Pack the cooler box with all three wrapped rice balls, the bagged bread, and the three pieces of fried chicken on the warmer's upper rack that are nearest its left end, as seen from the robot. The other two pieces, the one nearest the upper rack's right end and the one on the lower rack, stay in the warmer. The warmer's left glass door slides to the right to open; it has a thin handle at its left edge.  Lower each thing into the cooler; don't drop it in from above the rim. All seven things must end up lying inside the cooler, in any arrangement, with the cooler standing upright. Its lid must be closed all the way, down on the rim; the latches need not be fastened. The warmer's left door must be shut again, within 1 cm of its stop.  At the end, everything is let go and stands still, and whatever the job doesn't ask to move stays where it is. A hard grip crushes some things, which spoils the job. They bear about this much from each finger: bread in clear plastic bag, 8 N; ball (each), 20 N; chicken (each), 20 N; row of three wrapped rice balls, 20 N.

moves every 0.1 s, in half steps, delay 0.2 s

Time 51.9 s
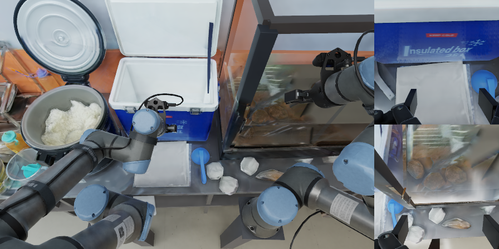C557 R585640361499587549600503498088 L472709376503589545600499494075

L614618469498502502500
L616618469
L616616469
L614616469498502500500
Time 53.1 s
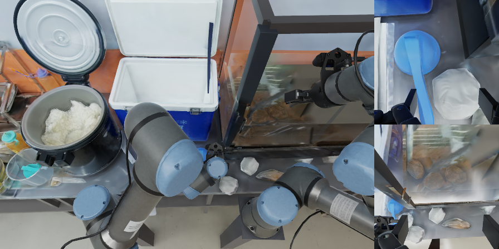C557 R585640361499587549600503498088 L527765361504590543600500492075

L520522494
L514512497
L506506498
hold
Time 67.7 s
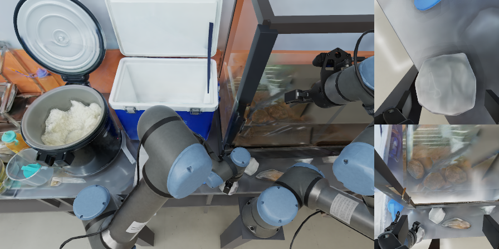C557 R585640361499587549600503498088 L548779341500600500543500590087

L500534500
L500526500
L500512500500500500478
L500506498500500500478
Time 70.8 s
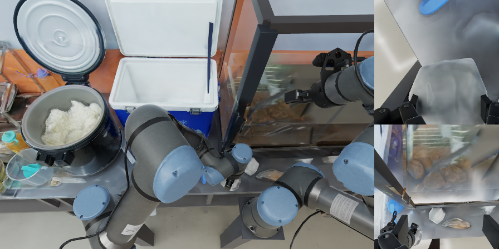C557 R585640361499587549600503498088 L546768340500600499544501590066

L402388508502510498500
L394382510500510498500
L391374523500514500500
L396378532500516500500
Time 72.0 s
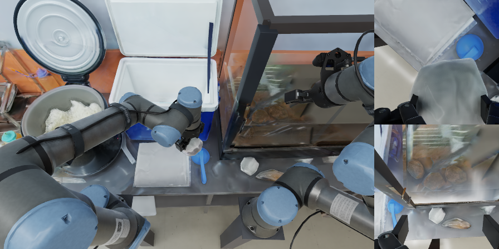C557 R585640361499587549600503498088 L497709362500600500572500570066

L422404610498534500500
L429416622496534502500
L441442641494534504500
L450460650492532507500
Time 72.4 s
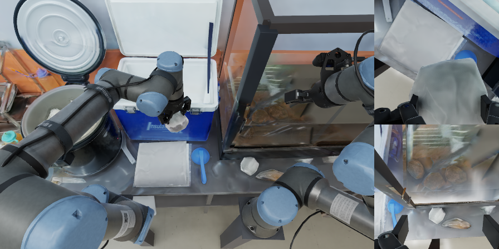C557 R585640361499587549600503498088 L484693377500600500583501556066

L460486658490532507500
L466496659491532509500
L464528653487532509500
L461550645485532511500
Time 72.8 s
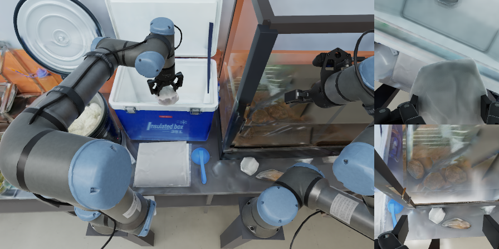C557 R585640361499587549600503498088 L474684407495600495593507535066

L454594608479532514500
L454618578479530516500
L451646536479526516500
L453652520481522516500
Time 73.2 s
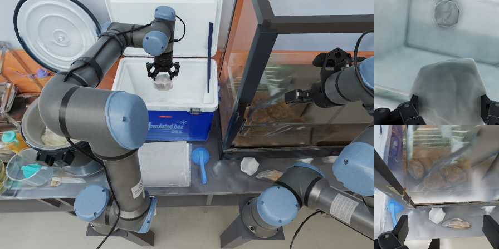C557 R585640361499587549600503498088 L467695430486598486598516514066

L456660503481516514500
L458658503481512514500
L460658503485506511500
L460656501487504511500
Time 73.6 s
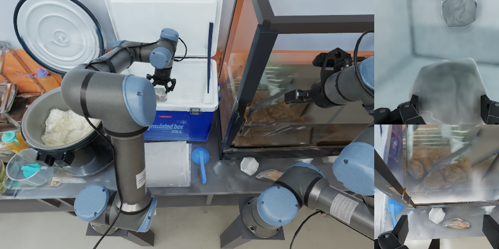C557 R585640361499587549600503498088 L460719434475595478597525500066

L462652501491502509500
L462648499493502509500
L468632497496502504500
L474614496498504502500
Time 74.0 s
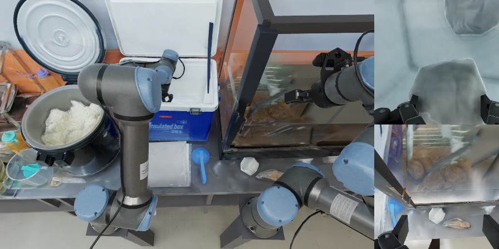C557 R585640361499587549600503498088 L453747434468590471595531494066

L484584497
L492568499
L496536498
L498518498
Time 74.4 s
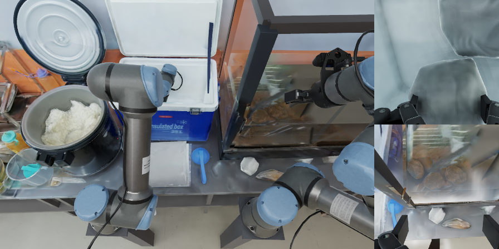C557 R585640361499587549600503498088 L448769434466589471594533492066

hold
hold
hold
L498500500500500502514
L500500500500500502514
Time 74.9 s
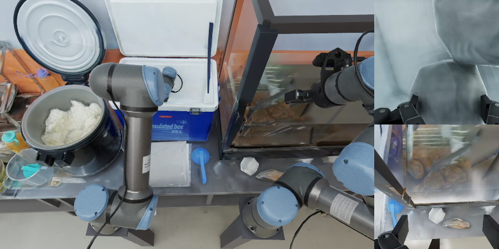C557 R585640361499587549600503498088 L448772434466589471594533492066

L500498500500500500513
hold
L504474502
L502450504
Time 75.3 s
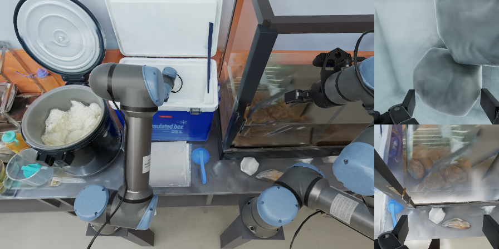C557 R585640361499587549600503498088 L448772434465589471594534492079

L510408505498504500500
L518386505498510498500
L526360500497526490500
L528352494497536482500
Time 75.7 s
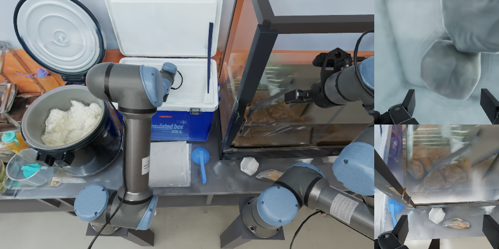C557 R585640361499587549600503498088 L449763434466589470594533490079

L529346492500544474500
L529350492502542474500
L532354494508542471500
L532358494508540471500
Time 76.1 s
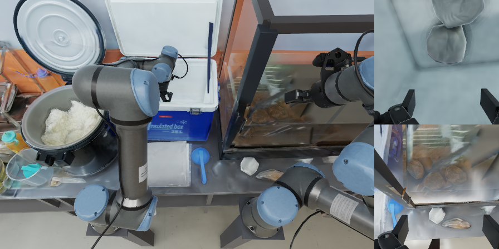C557 R585640361499587549600503498088 L454737433470592476593522469079

L534366495512540471500
L532374496510536473500
L528394498510530479500
L524410496507526481500
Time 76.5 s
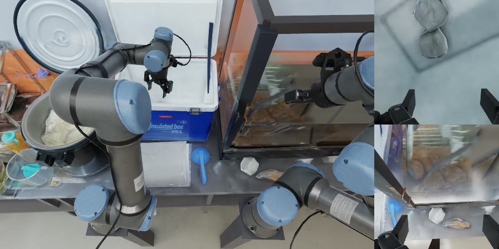C557 R585640361499587549600503498088 L460712432482598487585509447079

L518434499507520487500
L514446499505514490500
L506470500504506496500
L502484500
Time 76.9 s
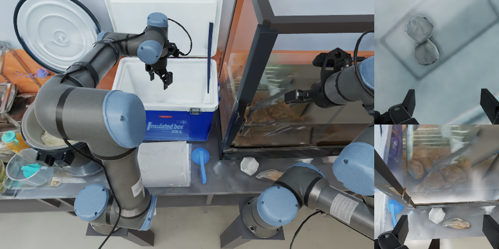C557 R585640361499587549600503498088 L464697432491599494576502435079

hold
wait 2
L506494477
L512490453502500498500
L525482410502498496500
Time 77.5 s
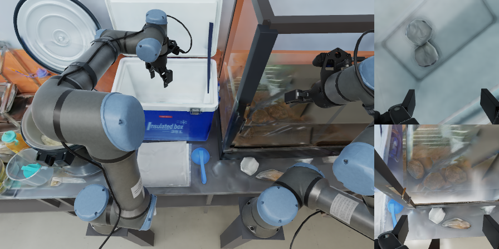C557 R585640361499587549600503498088 L464694432493600495575502434079

L533478385504498494500
L543474358504498494508
L546472346506498494508
L560484345507496491507
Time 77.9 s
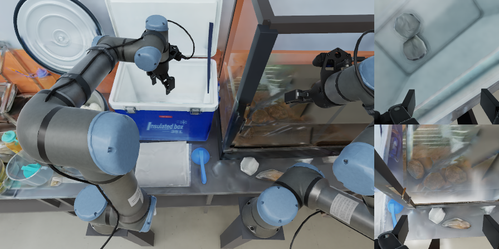C557 R585640361499587549600503498088 L469691416495600496576501435080

L570496346507496491500
L594528368511496487500
L607546383513496485500
L622576412517496483500
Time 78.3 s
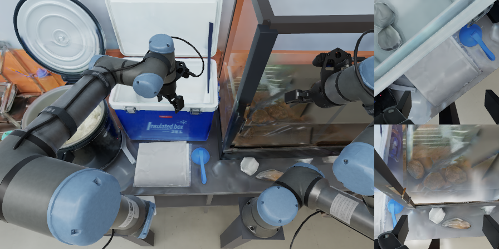C557 R585640361499587549600503498088 L480688389500600501577500436087

L627586428517496483500
L630598442517494481500
L630600444517494481500
L628602444517494481500
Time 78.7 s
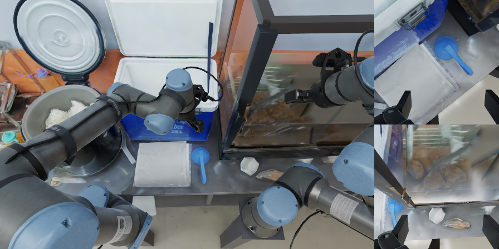C557 R585640361499587549600503498088 L501701373511599512579498438087

L628602444517494483500
L628604448517494483500
L628604450517494483500
L627610458519494480500
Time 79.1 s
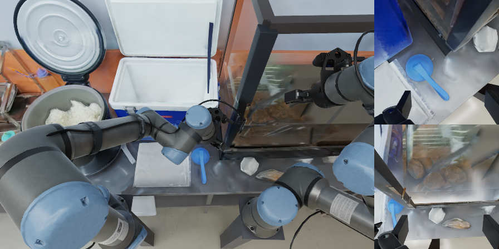C557 R585640361499587549600503498088 L525718364522595523581495441087

L625614462518492479500
L623618478518490477500
L619620485518488477500
L611620511518492477500
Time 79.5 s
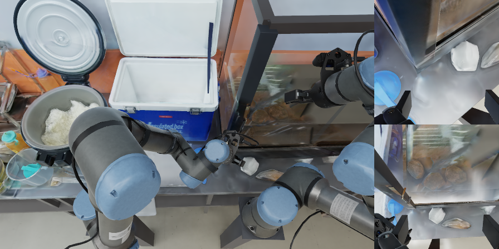C557 R585640361499587549600503498088 L548738357533588535583491444087

L605614530520496476500
L588598547519500480500
L576584544515502485500
L553562534509502489500
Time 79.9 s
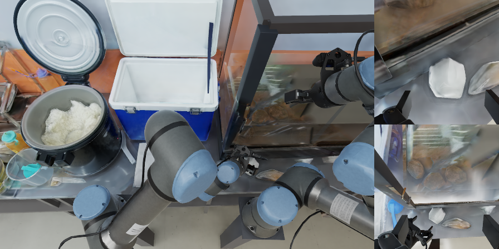C557 R585640361499587549600503498088 L568758360544577547583485447087

L540550521507500491500
L519526509504500496500
L508514501
L500502496
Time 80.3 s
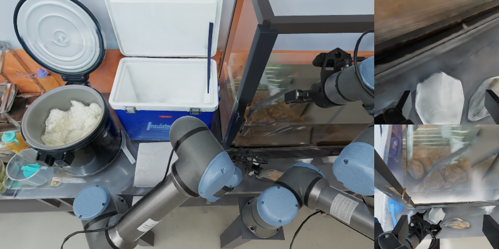C557 R585640361499587549600503498088 L578768366549570552582483445087

hold
hold
L500508500497500508500
L502514500493502517500
L506520502488502531500
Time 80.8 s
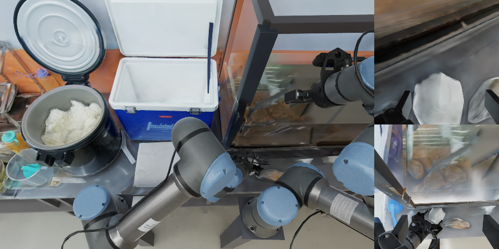C557 R585640361499587549600503498088 L578769366549570552582483445087

L508522501485504537500
L510530503485502535500
L508536505488502529500
L509548507493502515500
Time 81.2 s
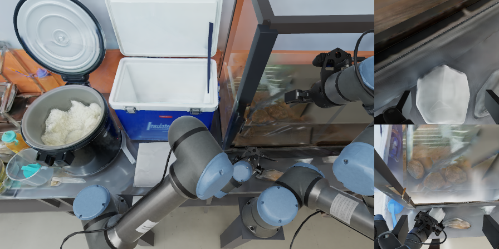C557 R585640361499587549600503498088 L579773366537580546583493445087

L507558508496502506500
L504556506
L505546508
L502532504
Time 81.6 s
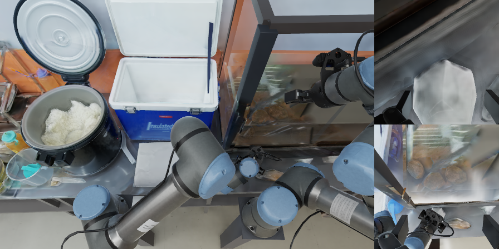C557 R585640361499587549600503498088 L580780367528587541583500444087

L502526504
L500514502500500500478
L500508502500500500477
L500502500500500500479
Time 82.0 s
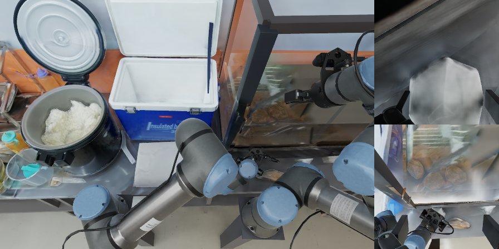C557 R585640361499587549600503498088 L581787368528587541583500444086

L500502500500500502495
hold
hold
hold
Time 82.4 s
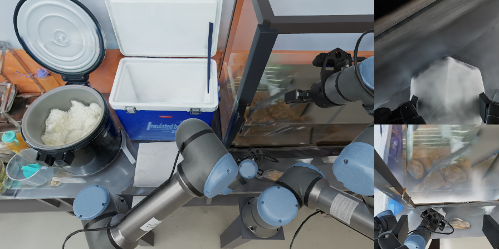C557 R585640361499587549600503498088 L581787369528587541583500444065

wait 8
L500502498500500500507
L500502498500500500507
L500500500500500500506
hold
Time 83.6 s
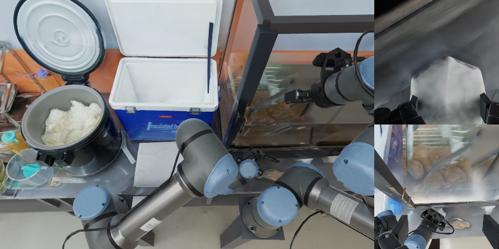C557 R585640361499587549600503498088 L581788368527587541583500444069

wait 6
L500500500500500498492
L500500500500500500492
L500500498500500500493
L498504498
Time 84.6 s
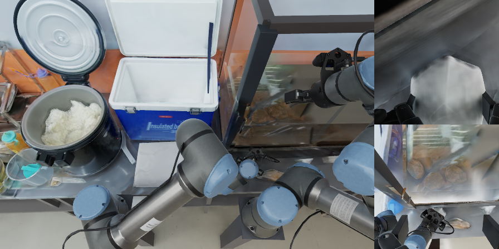C557 R585640361499587549600503498088 L581788369528587541583500444071

hold
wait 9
L496478496
L493456492
L493424489
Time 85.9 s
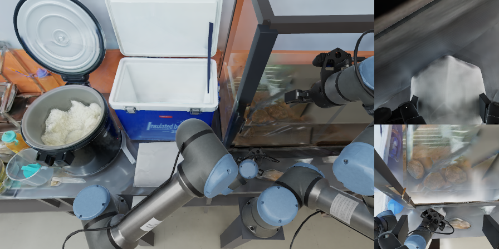C557 R585640361499587549600503498088 L581787369528587541583500444064

L495408488
L495416490
L495434492
L498464496
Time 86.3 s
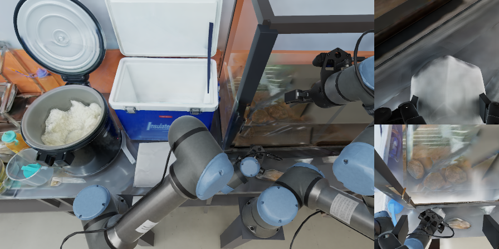C557 R585640361499587549600503498088 L579776366527587541583500444064

L500480500
L502494502
L502494502
L502494502
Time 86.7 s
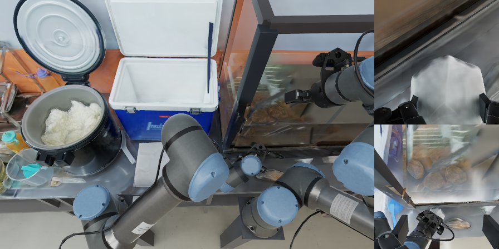C557 R585640361499587549600503498088 L579770365527587541583500444064

L502494502
L502496502
L502496502
hold
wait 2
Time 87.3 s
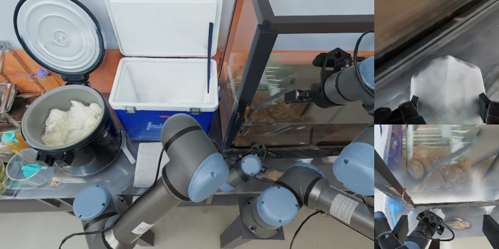C557 R585640361499587549600503498088 L579770366527587541583500444064

hold
L483482489496498500500
L466466479494496500500
L438436447488496503500
L422422426484496503500
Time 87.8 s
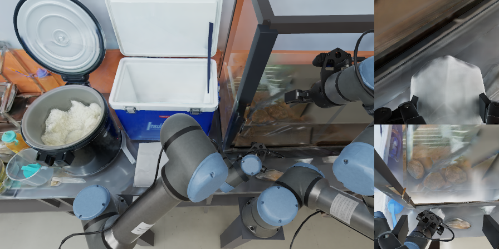C557 R585640361499587549600503498088 L578768365527587541583500444064

L400398432480490504500
L392390452480484504500
L383384495480472506500
L383386515480466506500
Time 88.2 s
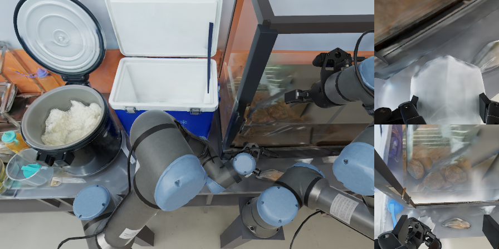C557 R585640361499587549600503498088 L563753354524591533586496449064

L378390534480454504500
L374394532482448499500
L371400540482440499500
L373404544482436499500
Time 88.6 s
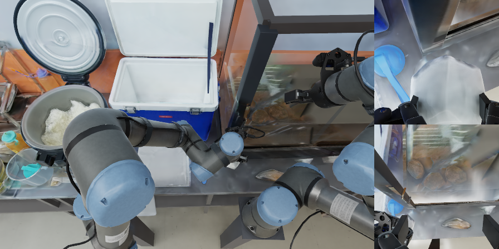C557 R585640361499587549600503498088 L542732356515595526595493470064

L372406554480430500500
L374406556482428497500
L372406558482428497500
L374406556482430497500
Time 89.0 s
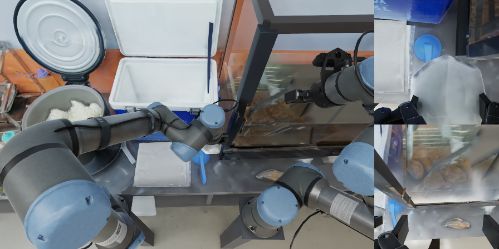C557 R585640361499587549600503498088 L519714364506598519599492512064

L374406558482428499500
L376408560482428499500
L386420581484426501500
L394430601486426503500
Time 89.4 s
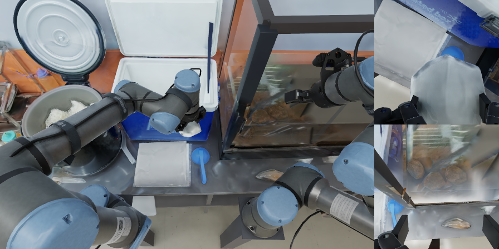C557 R585640361499587549600503498088 L498699373501599510587494549064

L416452631489424507500
L431468642491424511500
L454492658493426513500
L464504659495428514500
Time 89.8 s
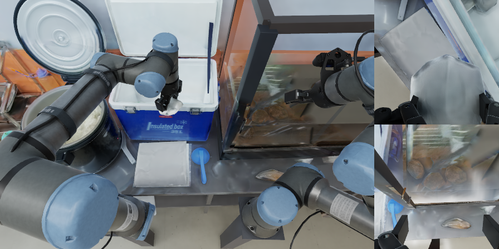C557 R585640361499587549600503498088 L478685394496600500550502586064

L474536653496428520500
L475556642496424524500
L484604604496428528500
L490632571496434530500
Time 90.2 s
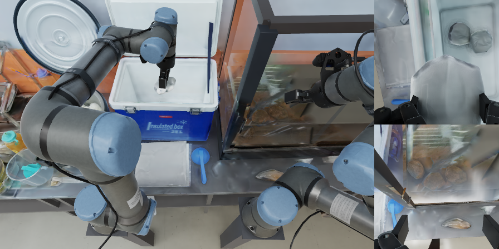C557 R585640361499587549600503498088 L472687422487599493506507600064

L498662528493448533500
L503664516492456531500
L502668502492464525500
L500668502492466521500
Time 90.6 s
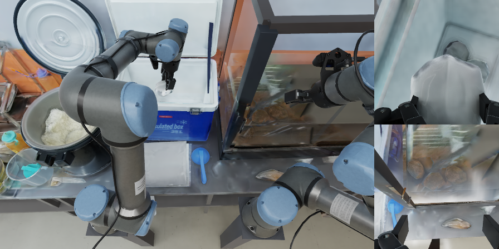C557 R585640361499587549600503498088 L470710434473595483466507594064

L496670500491472517500
L496672500489478513500
L498662498493494511500
L500656496493504511500
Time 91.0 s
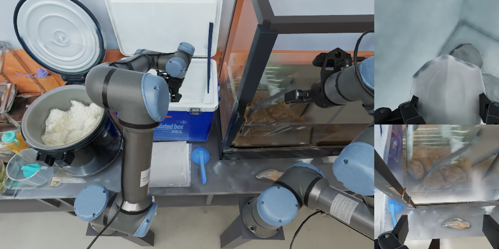C557 R585640361499587549600503498088 L470739434466590472447506584064

L504630496497514512500
L506616494497516510500
L504584496498512506500
L500570494
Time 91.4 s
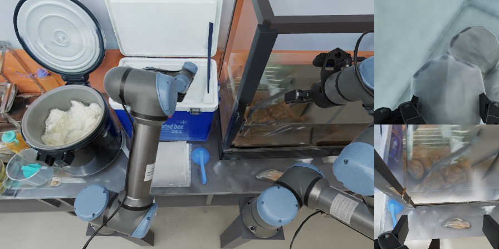C557 R585640361499587549600503498088 L470765434459586470448505585064

L500538494
L500520496
L500506496
L500504496
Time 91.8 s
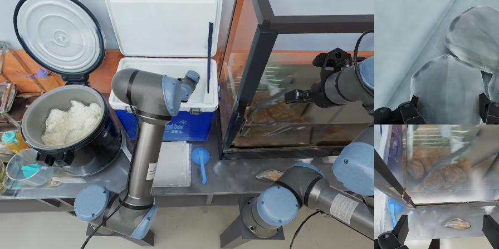C557 R585640361499587549600503498088 L470775434456585472451504587064

L500504498
L500504498
L500504498
hold
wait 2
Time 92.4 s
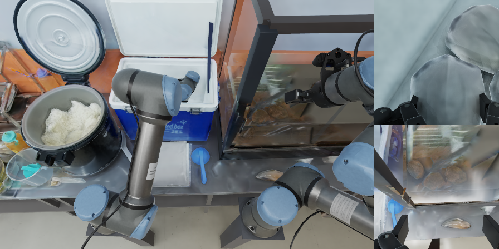C557 R585640361499587549600503498088 L470776434456585471451504587064

L500500500500500500514
L500500500500500500514
L500498500500500500513
hold
L502474502500498500500
